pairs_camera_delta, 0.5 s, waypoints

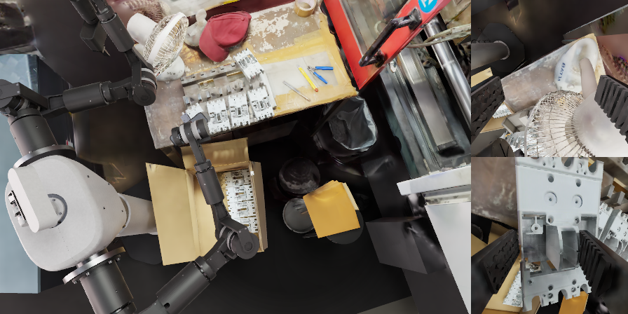R -149 -124 1224, 8 -22 97, 78 -59 -20, 52. L -458 -412 1157, 0 22 98, 18 -96 21, 80. Camera 1342, 0 -20 -98

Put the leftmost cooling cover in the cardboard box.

R: position x=+60 y=+45 z=-65 rotation rx=-4.5 ry=-2.9 rz=-28.9 grip=-41 | L: position x=+0 y=+0 z=+0 rotation rx=+0.0 ry=-0.1 rz=-0.1
